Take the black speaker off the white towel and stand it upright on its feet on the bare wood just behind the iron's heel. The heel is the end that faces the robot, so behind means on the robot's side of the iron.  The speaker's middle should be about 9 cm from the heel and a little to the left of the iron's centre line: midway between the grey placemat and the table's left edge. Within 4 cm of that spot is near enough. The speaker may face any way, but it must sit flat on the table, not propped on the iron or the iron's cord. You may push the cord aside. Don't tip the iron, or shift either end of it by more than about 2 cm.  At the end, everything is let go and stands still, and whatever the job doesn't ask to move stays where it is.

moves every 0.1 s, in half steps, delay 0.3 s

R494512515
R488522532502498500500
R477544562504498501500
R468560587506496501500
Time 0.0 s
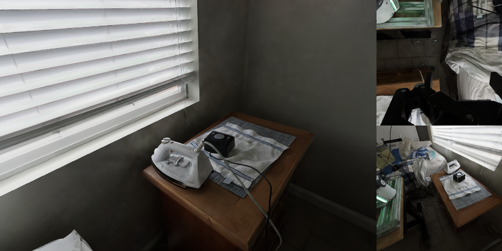C529 R569490299504596472431482429087e680427282

R461576611508494501500
R457584623508494499500
R454588628508494499500
R452588630508494499500
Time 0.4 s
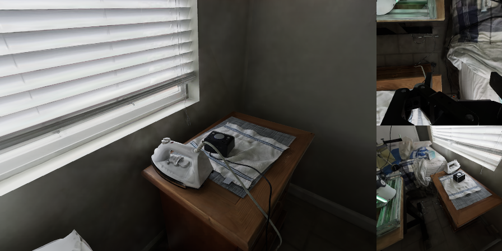C529 R566496306502597475432483429087e677426283

R450588630508492499500
R450588628508492499500
R450586628508492499500
R446584631508492501500
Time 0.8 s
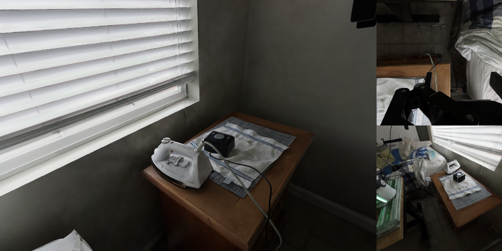C529 R560508324502598479434486427087e666422289

R444582633508492501500
R442582634508492501500
R441582636510492499500
R441584636510492499500
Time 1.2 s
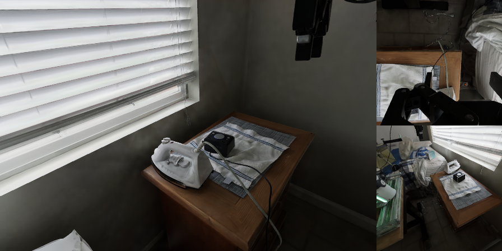C529 R554522341501599484436489424087e653419297

R439586636508492499500
R439588636508492499500
R439588638508492499500
R439590638510492501500
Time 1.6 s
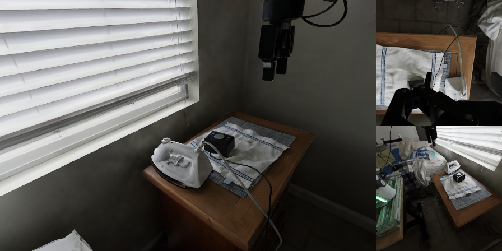C529 R548535359501599489438492422087e640420308

R440596634510492501500
R442602632510492501500
R445610625510492501500
R447616621510492501500
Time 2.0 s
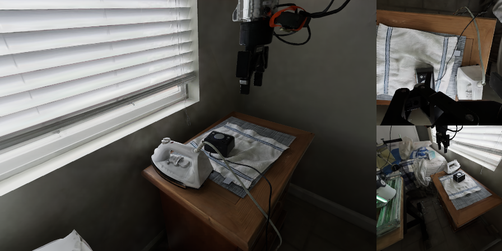C529 R542546374501600493440495420087e628424319

R451620610508494499500
R454622602506496499500
R460614587
R462606576
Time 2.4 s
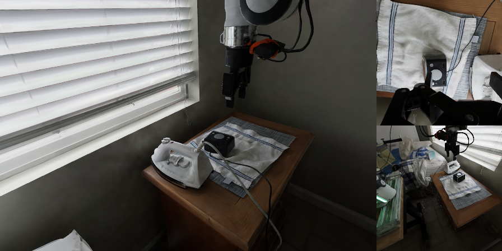C529 R536561390500600497442498419087e616433331

R469590565
R474576556
R479556548
R482542541
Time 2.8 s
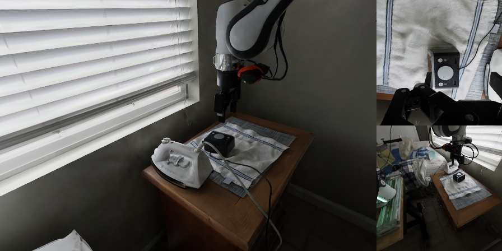C529 R532579400500600499442499418087e606444341

R484524533
R488510528
R491502523
R493498521
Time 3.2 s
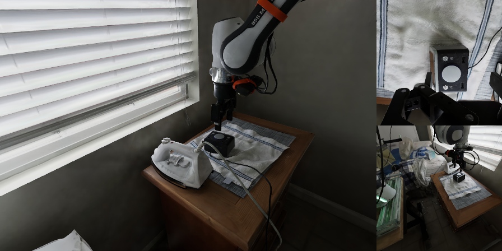C529 R530589405501600498442499418087e602452346

R496498517
R497502510
R501504504
hold
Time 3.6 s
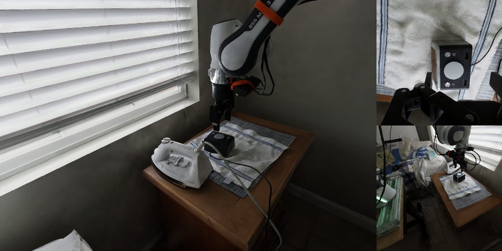C529 R528590407500600499443500418087e601454347

hold
hold
hold
hold
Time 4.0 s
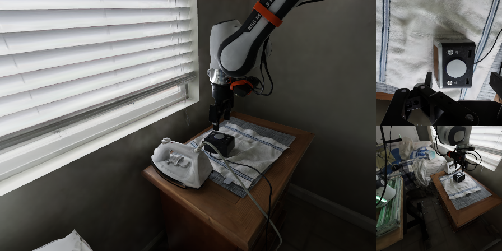C529 R528591408500600500444500417087e601455348

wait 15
R507514495
R515532492500498500500
R521558491
R521578491
R516572498500496502500
R508570503
R503560508
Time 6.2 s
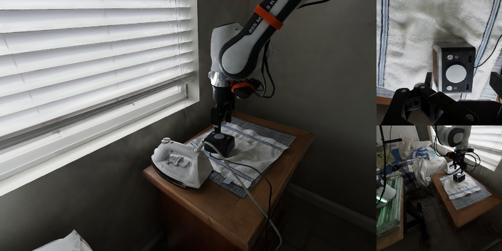C529 R530594407501600499444500417087e600456348

R499554510
R496540513
R494536515
R492534515
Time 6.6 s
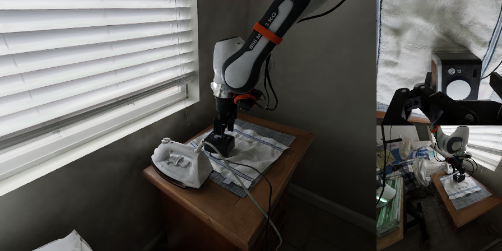C529 R532603405502600498445500417087e599460350

R492534517
R492536515
R492532515
R492532515
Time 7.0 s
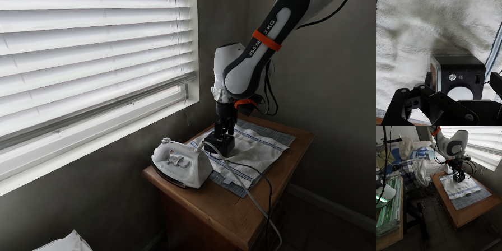C529 R532606405502600498445499417087e598462351

R492532515
R492528515
R492524515
R492520515
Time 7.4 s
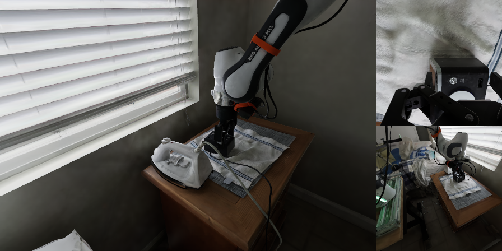C529 R532608405502600498445499417087e597464351

R492518515
R496514513
R497510508
R499506506
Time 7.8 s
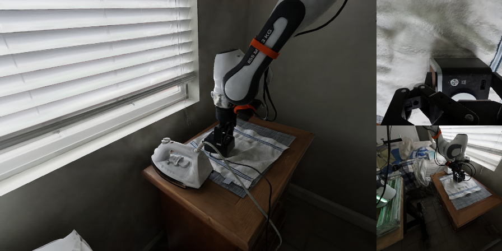C529 R532610405501600499445499416087e596465352

hold
hold
hold
R502496498
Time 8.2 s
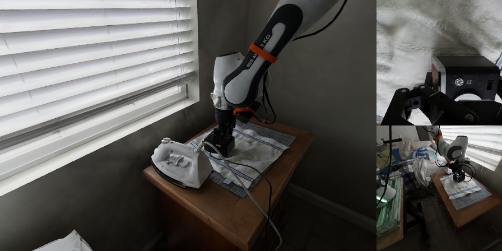C529 R531612407500600500445500416087e596467353

R501498496
R501498496
R501498496
R501498496
R501498496
R501498496
R501498496
R501498496
R501498496
R501498496
R501498496
R501498496
R501498496
R502498498
R502498498
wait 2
R502496500500500500460
R500496500500500500460
R500496500500500500460
R500498500500500500460
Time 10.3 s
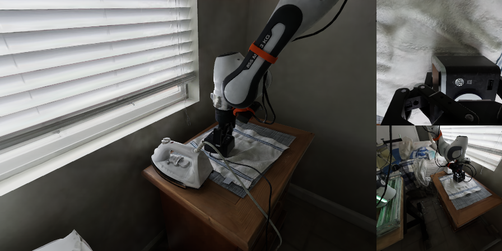C529 R531613407500600500445500416085e596467353

R500498500500500500460
R500498500500500500460
hold
hold
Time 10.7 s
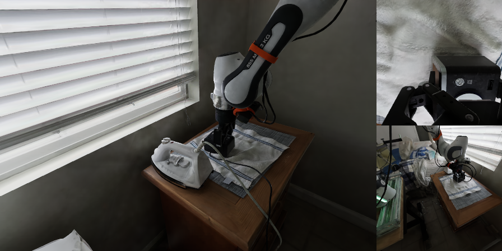C529 R531612407500600500445500416077e596467353

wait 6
R502476500
R502452498
R514434470500496500490
R525424438500494498490
R538444412500492498490
R544466399500492498490
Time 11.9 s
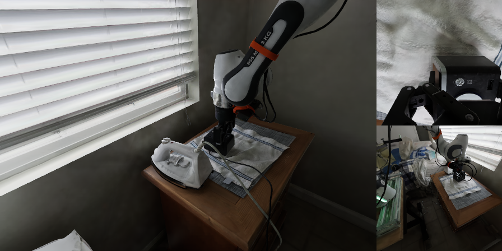C529 R531610407500600500445500416077e597465352

R546484396500492500490
R536496428
R535498432
R533498433502498502490
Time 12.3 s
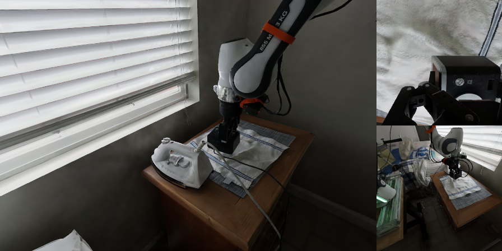C529 R535602396501600499450500414077e600455347

R533498422
R522496440
R519496435504498501490
R519494433505498503490
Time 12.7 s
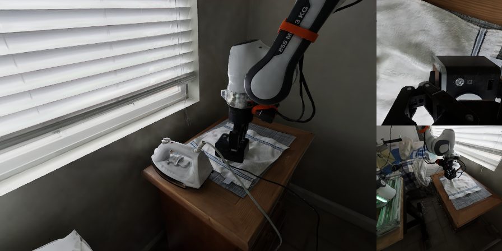C529 R540602386501600498452499412077e601450343

R521496422505498503490
R512500415502498502490
R501500411502496502490
R494500430
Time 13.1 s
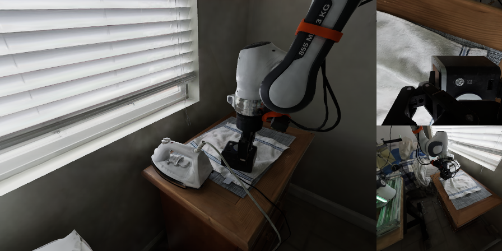C529 R544603373501600499456499410077e601447338

R479502436505498503490
R469504442
R458506445505498503490
R450508447
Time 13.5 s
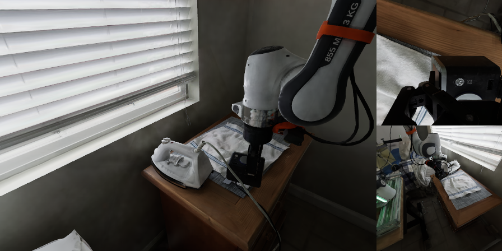C529 R545604359501600498459499409077e600444333

R445512451
R439516454502502502490
R435520459
R436524465
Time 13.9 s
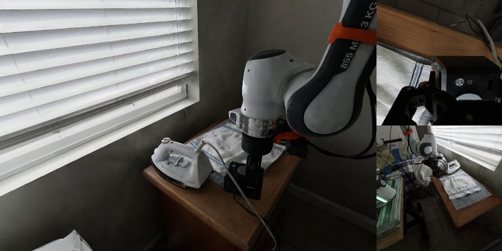C529 R541604348501600499462499408077e598444328

R446526477
R453534485
R460538492
R465540495
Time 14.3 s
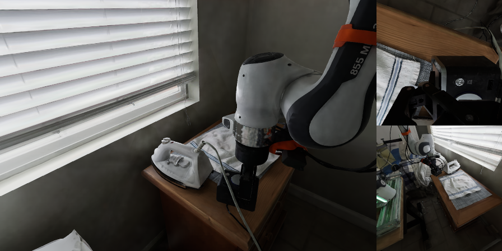C529 R535604340500600499463499407077e595445324

R470542500
R474540504
R477540507
R477536509
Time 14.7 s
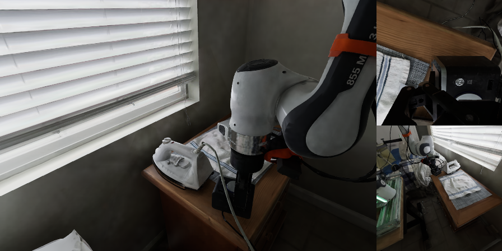C529 R532607337500600499463499407077e593448323

R477536509
R475536510
R475532512
R475526512
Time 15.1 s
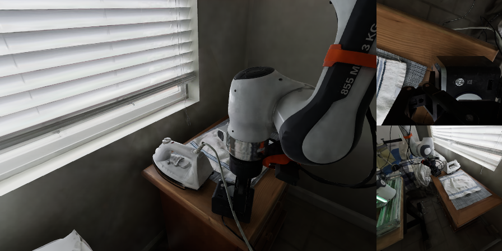C529 R532610337501600499463499407077e591450323

R476522514504504501490
R476520514505504503490
R476518514505504503490
R477518511503504504490
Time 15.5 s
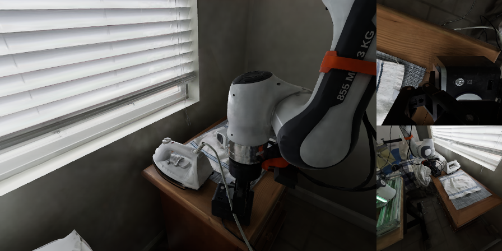C529 R532612336501600498463499407077e590451324

R479518511
R485514508
R491508505
R496504503
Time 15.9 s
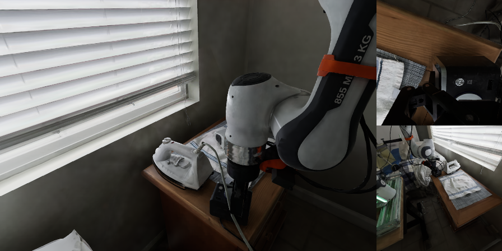C529 R530613337501600499462500407077e589452323

R500504500
R502504500
R502504500
R502502500500500498514
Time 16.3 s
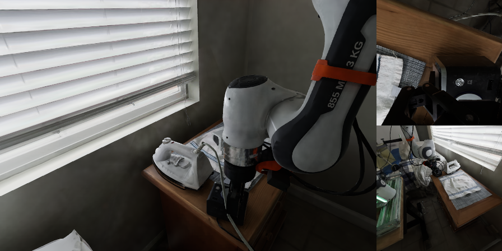C529 R529614338500600500461500408078e588454323

R502498500500500498509
R502494500500500498509
R502488500500500498505
R504464497
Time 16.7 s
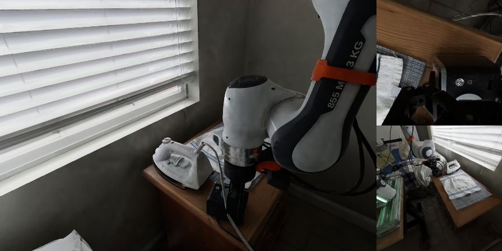C529 R529614338500600500461500408078e588454323

R503440495
R505396495
R509356495
R519328491
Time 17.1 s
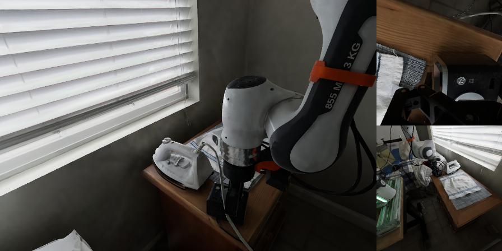C529 R528614339499600500461500408087e588453323

R530360484
R540360480
R546384479495498495500
R546394481495498495500
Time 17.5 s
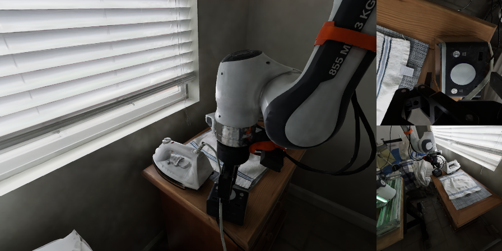C529 R523599341498600502460501408087e594446321

R544422484495496495500
R544446484495496495500
R542468484495496495500
R540480484495496495500
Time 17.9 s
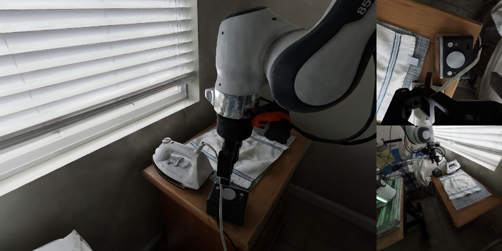C529 R523586340498600502459501409087e602437318

R538484486495496495500
R534482487495496495500
R529482490497496496500
R521482493
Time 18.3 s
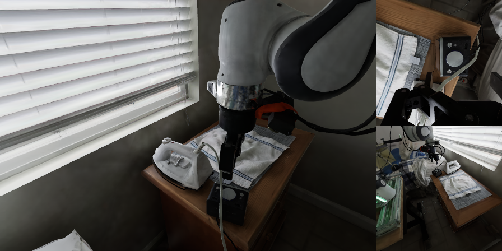C529 R525581339498600502459501409087e606435317

R512488496
R506494497
hold
R496506501
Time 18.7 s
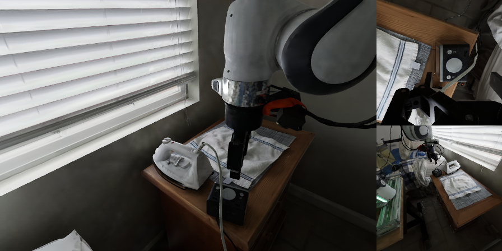C529 R528579338500600500461500408087e608433317

R494506503
R494506503
R494506503
R494506503
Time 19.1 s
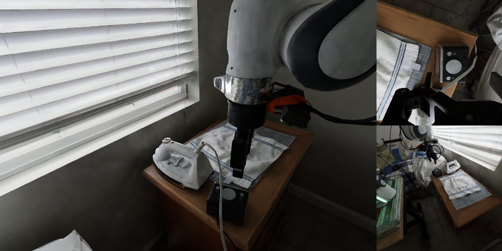C529 R529578338500600500461500408087e610432317

R494506503
R494506503
R494506503
R494504503
R492502503
R492502503
R494500501
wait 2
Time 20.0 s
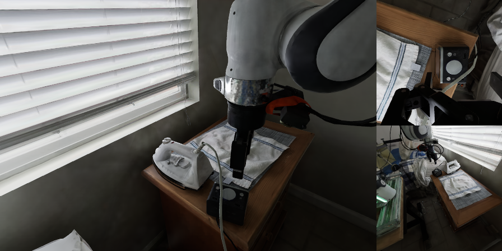C529 R529579338501600500461500408087e609432317

hold
hold
hold
hold
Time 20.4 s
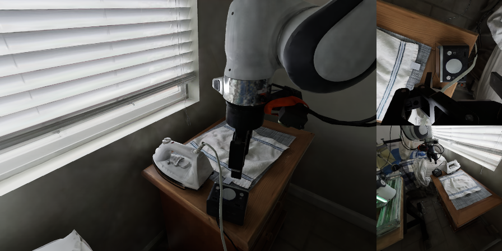C529 R529579338500600500461500408087e609432317

hold
hold
hold
hold
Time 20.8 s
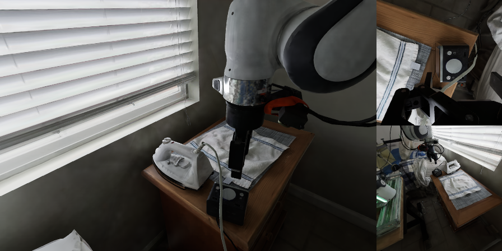C529 R529579338500600500461500408087e609432317

hold
hold
hold
hold
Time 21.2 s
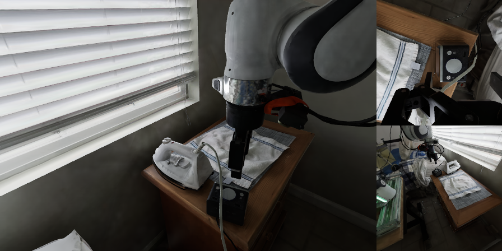C529 R529579338500600500461500408087e609432317

done
